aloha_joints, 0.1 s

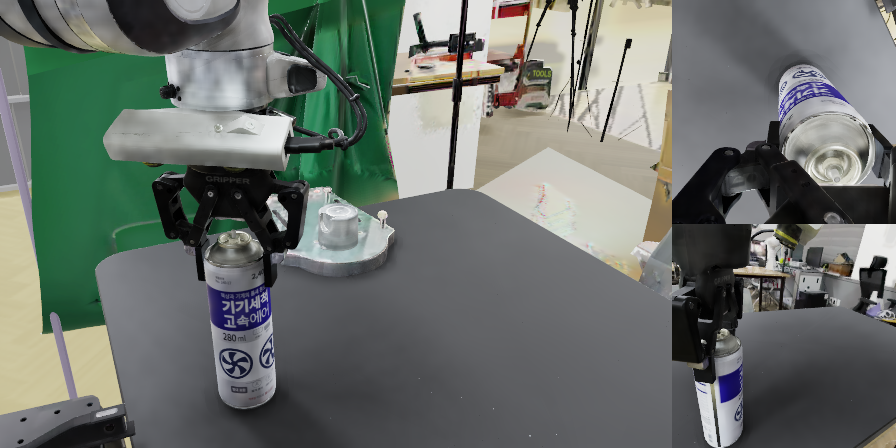R joints 15 -2 28 -153 3 151 -21, 309 280 144, 0 -1 -100, -86 51 -1, 61. Camera 220 -231 442, 31 84 -43, 94 -35 0
[0.260, -0.036, 0.484, -2.669, 0.059, 2.631, -0.363, 0.70]

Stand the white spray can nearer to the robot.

[0.259, -0.017, 0.487, -2.652, 0.055, 2.634, -0.357, 0.24]
